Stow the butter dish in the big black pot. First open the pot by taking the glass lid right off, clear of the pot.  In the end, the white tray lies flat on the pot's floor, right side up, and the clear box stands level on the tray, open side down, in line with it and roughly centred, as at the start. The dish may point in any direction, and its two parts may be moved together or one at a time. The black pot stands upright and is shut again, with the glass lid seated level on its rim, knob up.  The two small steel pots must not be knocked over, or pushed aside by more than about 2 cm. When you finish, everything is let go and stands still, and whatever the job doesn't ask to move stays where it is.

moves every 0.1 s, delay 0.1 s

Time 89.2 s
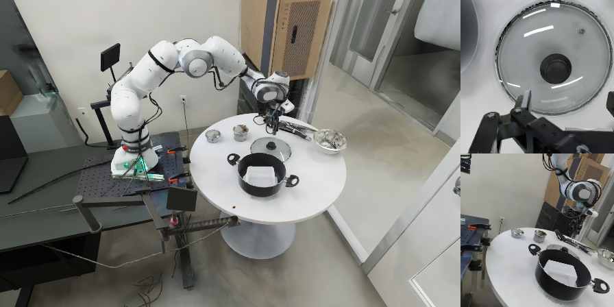C542 R564721538499600504501496600082e466600500

R503506500
R502503500
hold
R501498499
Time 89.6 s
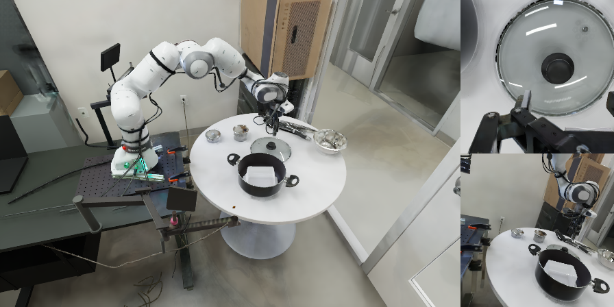C542 R565723538500600501502499600082e466602502

R500498499
R499498499
R498499500
R498499500
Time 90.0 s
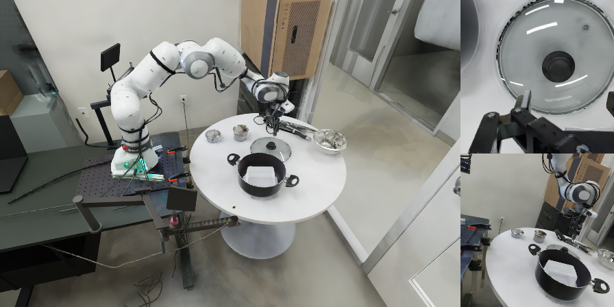C542 R565723538500600500502500600082e466602502

R498499500
R498499500
R498499500
R498499500
R498514500
R497529499
R497544499
R499538500
R503539501
R506535502
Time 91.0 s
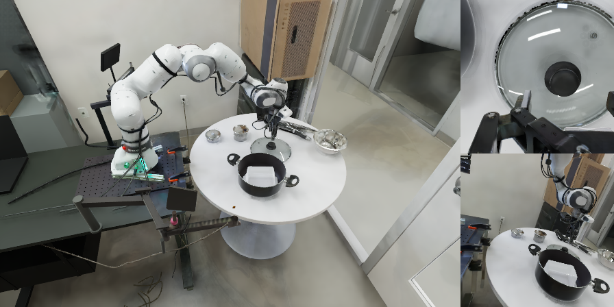C542 R562733537498600499502501600082e468607503

R508533503
R510526504
R510524504
R510521504502500498500
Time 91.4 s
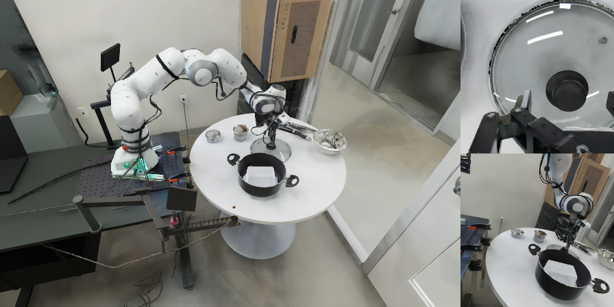C542 R562740537498600499502501600082e469611503

R510519503502500498500
R510517503502500497500
R510514503502500497500
R510513503502500497500
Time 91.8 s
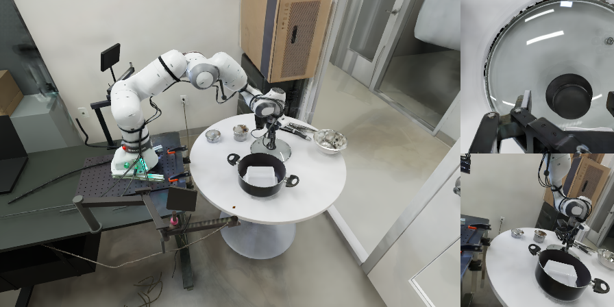C542 R562745537498600499502501600082e470614504

R509513503
R509514503
R509513503
R509511503
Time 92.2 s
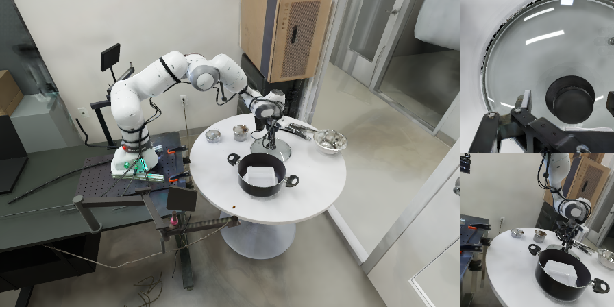C542 R562747537498600499501501600082e471616504

R509508503
R509506503
R509505503
R507504502
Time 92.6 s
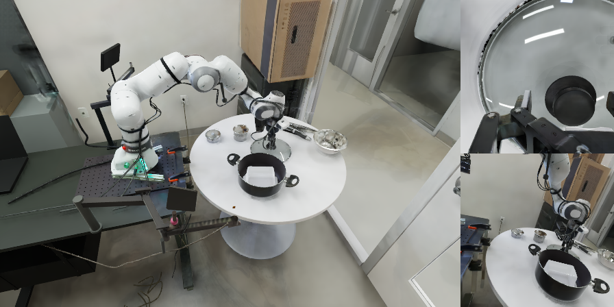C542 R563748537499600500501500600082e471617504

R504504501
R502502501
hold
hold
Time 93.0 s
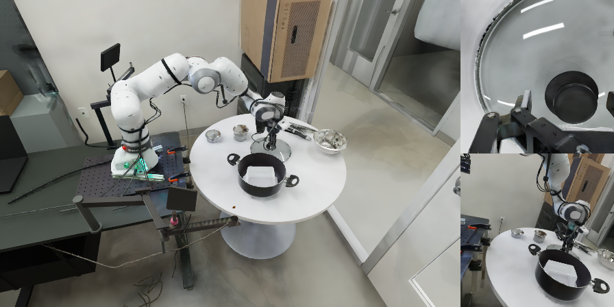C542 R564750537500600500502500600082e472619504

R499499502
R499499501
hold
hold
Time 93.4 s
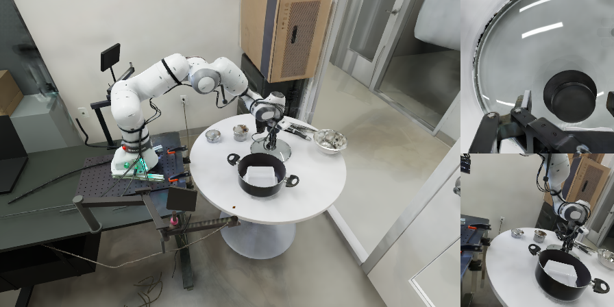C542 R565750538500600501502499600082e472619504

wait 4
R498500500500500501460
R498499500500500501460
R498499500500500501460
R499500500500500501460
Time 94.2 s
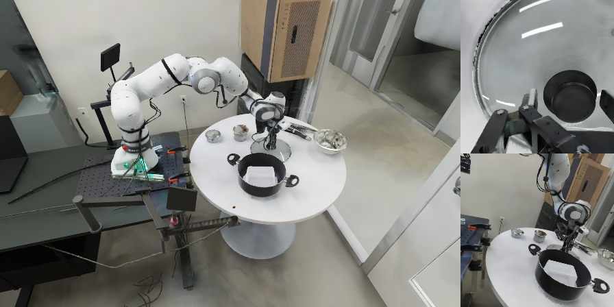C542 R565750538500600501502499600061e472619504

R499500500500500501460
R499499500500500501460
R499500499500500501460
R499500499500500501460
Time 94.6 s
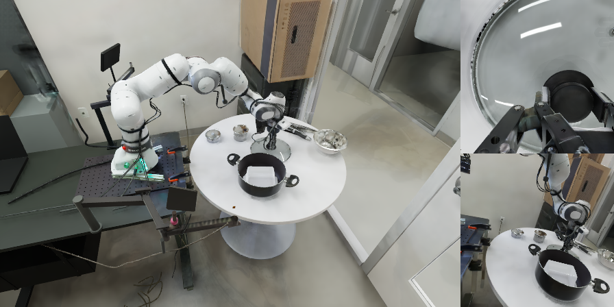C542 R565749538500600501501499600046e472619504

R499500499500500501460
hold
hold
hold
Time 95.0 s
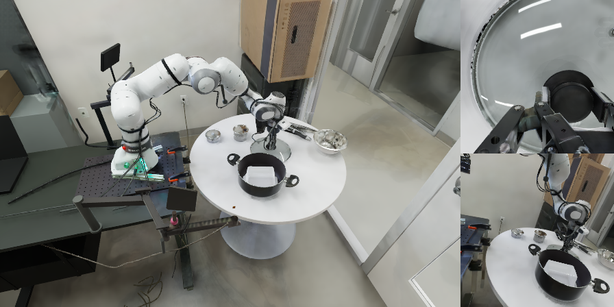C542 R564749538500600501501499600046e472619503

hold
R500492500
R500484500
R500468500
R500452500
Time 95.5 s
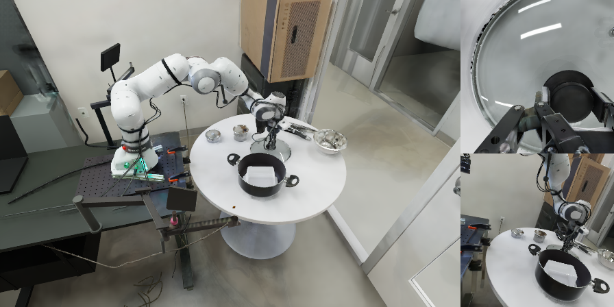C542 R564749537499600501502499600046e471618503

R501430501
R499413501
R496428500
R490427494
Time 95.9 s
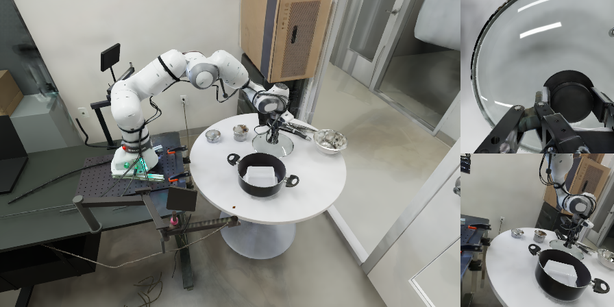C542 R567735538499600501502499600046e470612502

R486427488
R481440475
R478450464
R475461455
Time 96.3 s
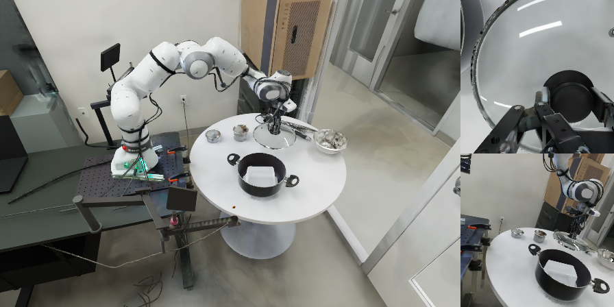C542 R566717534499600501501499600046e466599499

R477473464
R477481463
R478485463
R478487459500500496490
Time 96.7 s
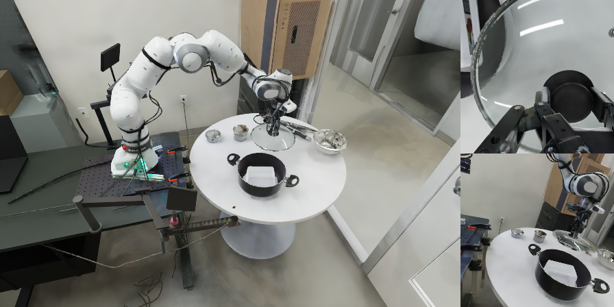C542 R561713522496600501501499600046e462591494

R482487466500500496490
R482485463500500496490
R482484460500500496490
R481484456501500495490
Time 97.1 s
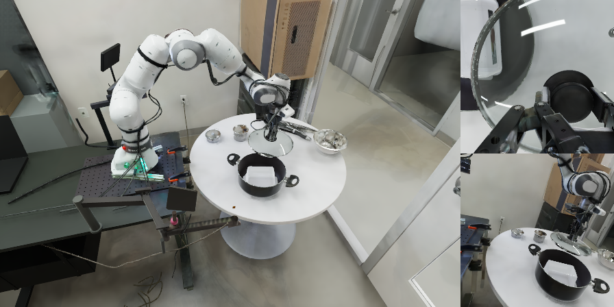C542 R557714512496600500501500600046e460587490

R483484463501500495490
R482484462500500496490
R481484461500500496490
R481485457500500496490
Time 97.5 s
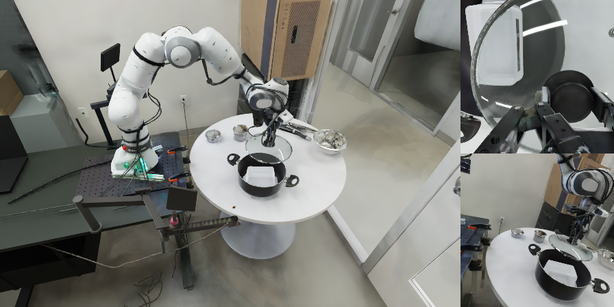C542 R553714500496600501501499600046e458583486

R484485465500501495490
R484485463500501495490
R483485462500500495490
R482485461500500495490
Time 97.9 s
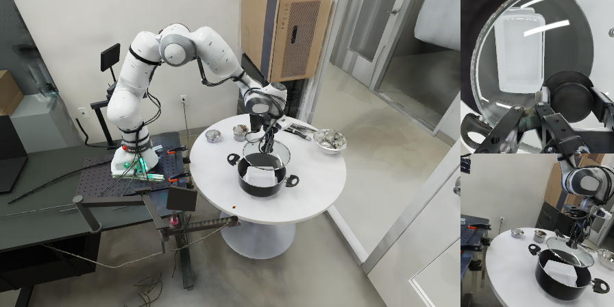C542 R549714490496600501502499600046e456580482

R484485465500500495490
R486490471500500495490
R489495479500500495490
R491498484500500495490
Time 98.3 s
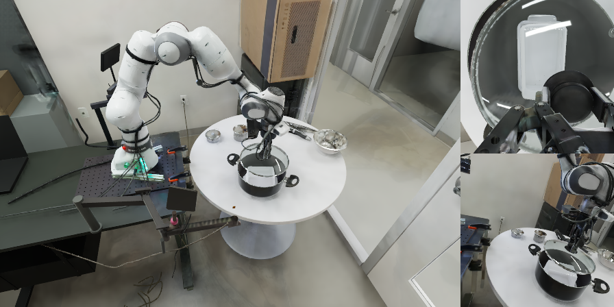C542 R545714479496600501501499600046e454578479

R493499488500500496490
R495498489500500496490
R497497490500501495490
R499498490500501495490
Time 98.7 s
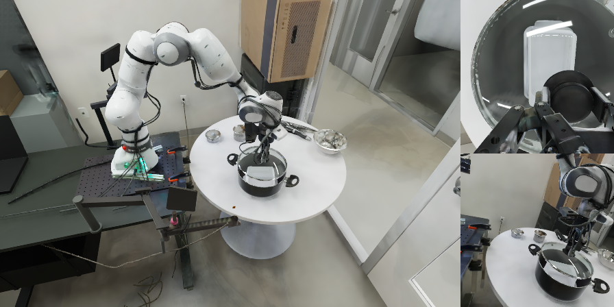C542 R543717476496600502501498600046e454578477

R499498490499501495490
R499499490499500495490
R500498492499500495490
R501497493499500496490
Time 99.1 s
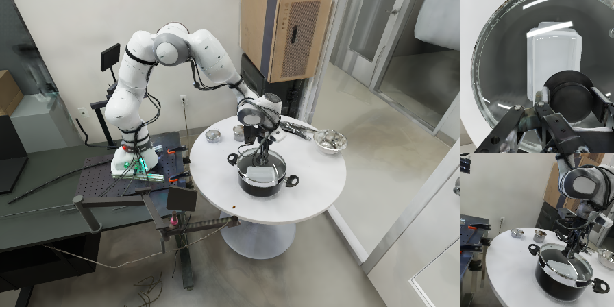C542 R542718474496600502501498600046e454578477

R502495495499500496490
R503494496499500496490
R503493496499500496490
R503493496499500495490
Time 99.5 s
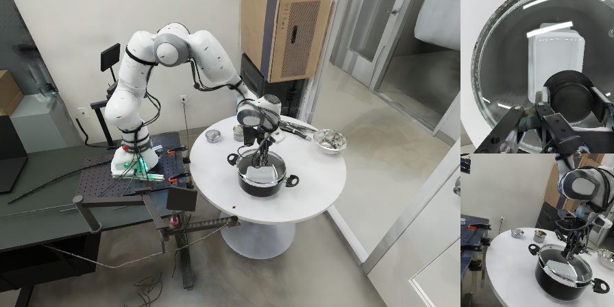C542 R542719474496600502501498600046e454578477

R502493496499500496490
R499494498
R497494500
R497494501
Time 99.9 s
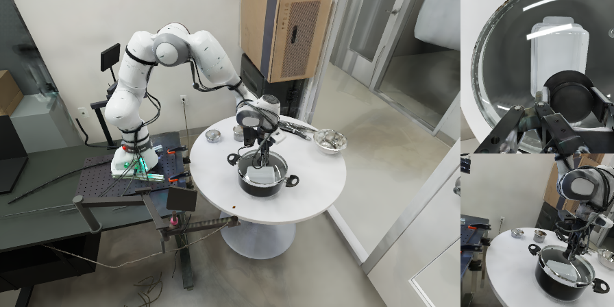C542 R543718473500600501502499600046e454578477

R497495501
R498497501
hold
hold
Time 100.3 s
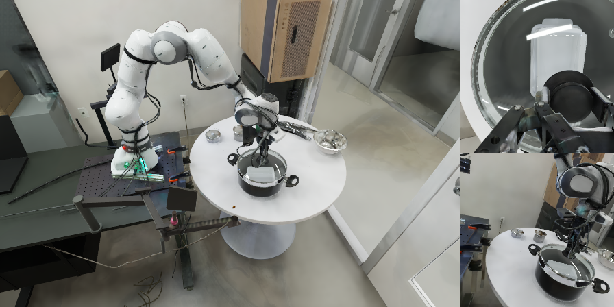C542 R542717473500600501501499600046e453577477

R501502499
R501502499
R502501500
R502501500
R502501500
R502501500
R502501500
R502501500
R502506501
R503511502
R503513502
R503515502
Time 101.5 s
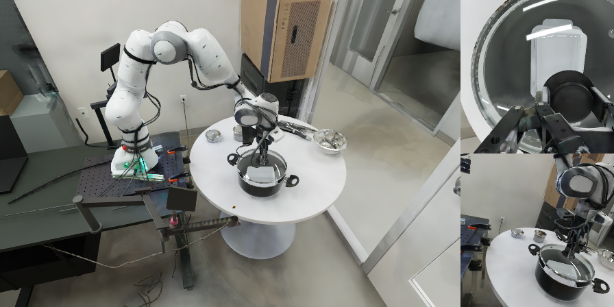C542 R542717473500600501501499600046e453577477

R503515501
R504513501
R504511501
R505509501
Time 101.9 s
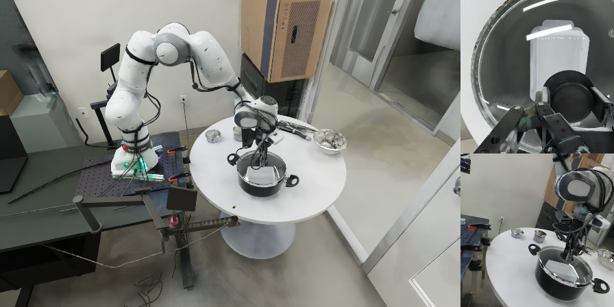C542 R542720473500600501501499600046e454578477

R505508501
R505508501
R505509501
R505510501
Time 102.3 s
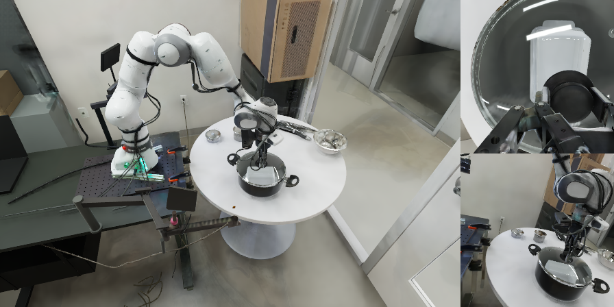C542 R542722473500600501501499600046e455579477

R505512501
R506512501
R506511501
R506511501
R505511501
R505511501
R505511501
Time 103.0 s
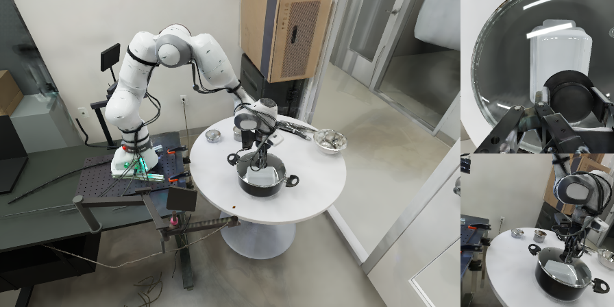C542 R542723473500600500501500600046e456580477

R503510501
R501510501
R500508500
R500500500
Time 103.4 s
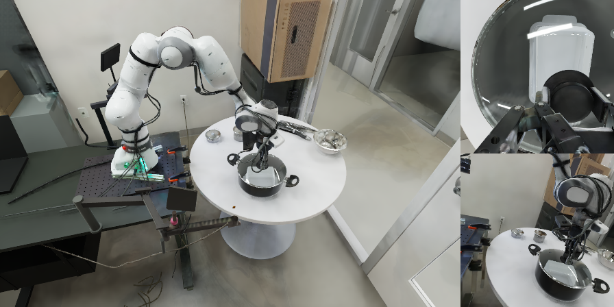C542 R543725473500600500501500600045e457581477

hold
hold
hold
R500500500500500500536
R500500500500500500536
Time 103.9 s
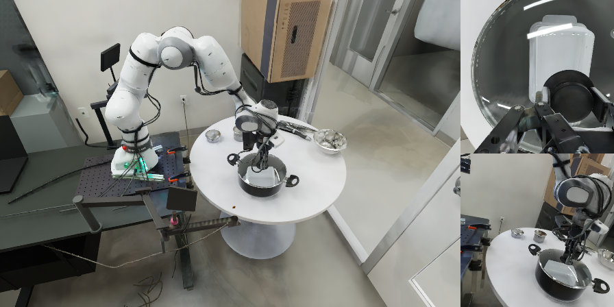C542 R543725473500600500501500600045e457582477

R500500500500500500536
R499499500500500500530
R498497500500500500522
R497496500500500500513
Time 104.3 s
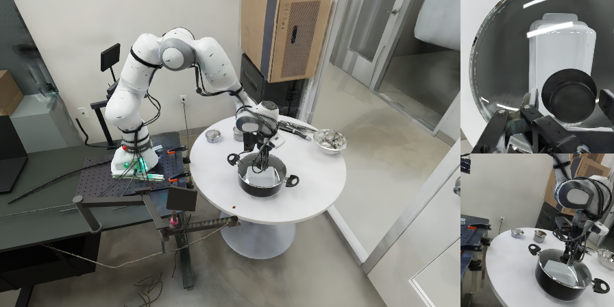C542 R544726473500600500501500600077e458582477

R497495500500500500505
R497495500
R497495500
R497495500
R497496500
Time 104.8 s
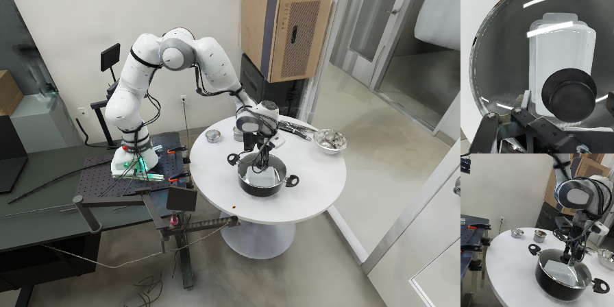C542 R544726473501600500501500600082e458582477

R496497500
R495498500
R495499500
R495492500
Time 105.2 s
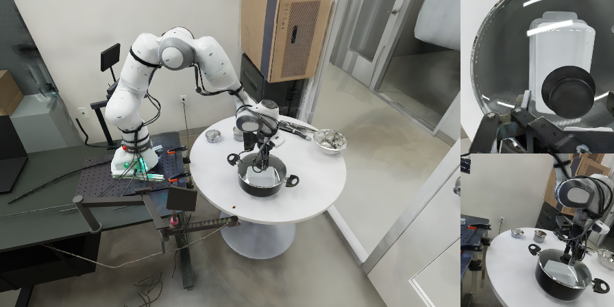C542 R544725473501600500501500600082e457581477

R497484500
R498468500
R497455500
R497440500
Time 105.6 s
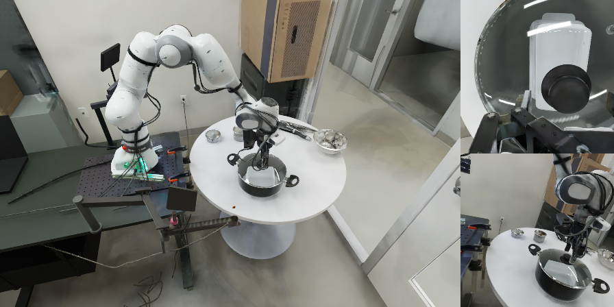C542 R544719474501600501501499600082e453578477

R496430499
R495447499
R494468498
R494489497
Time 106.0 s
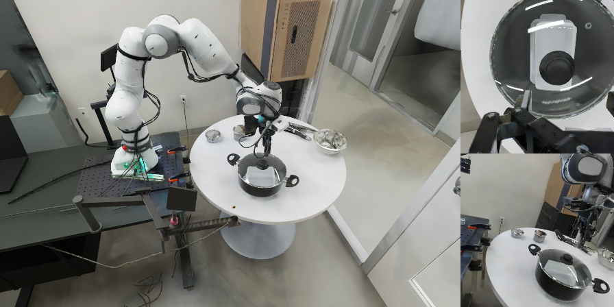C542 R545702474502600502501498600082e446572477

R495502497
R497506497
R500504497
R503502498
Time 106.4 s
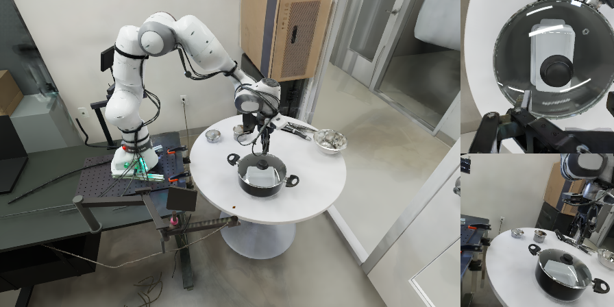C542 R543701474501600501501499600082e444570477

R504501499
R504501500
R504501500
R504501500
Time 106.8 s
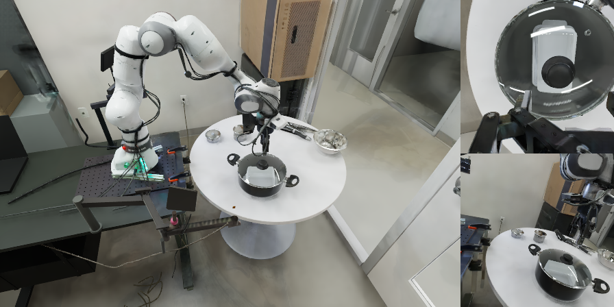C542 R542701473500600500501500600082e444570477

R504500500
R504500500
R503500500
hold
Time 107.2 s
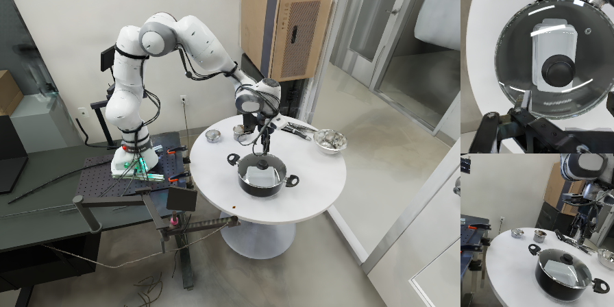C542 R543701473501600500501500600082e445570477

hold
hold
hold
hold
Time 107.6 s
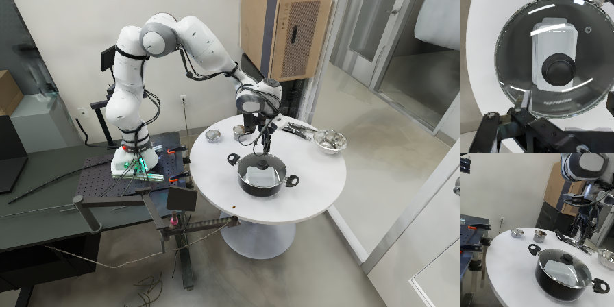C542 R544701473500600500501500600082e445571477

hold
hold
hold
hold
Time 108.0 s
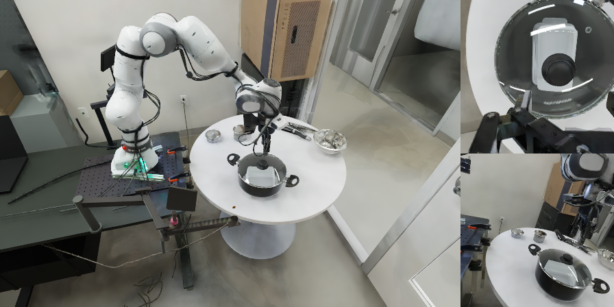C542 R544701473500600500501500600082e445571477

hold
hold
hold
hold
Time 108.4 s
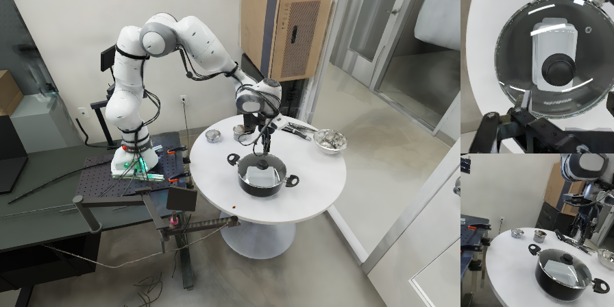C542 R544701473500600500501500600082e445571477

hold
hold
hold
hold
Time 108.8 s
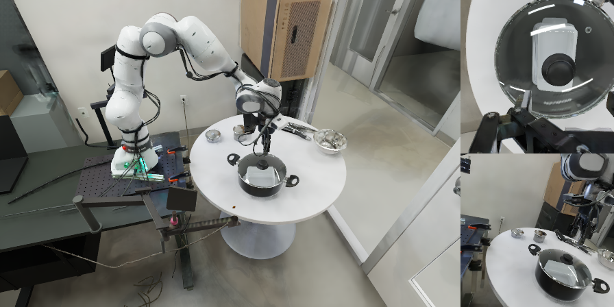C542 R544701473500600500501500600082e445571477

done
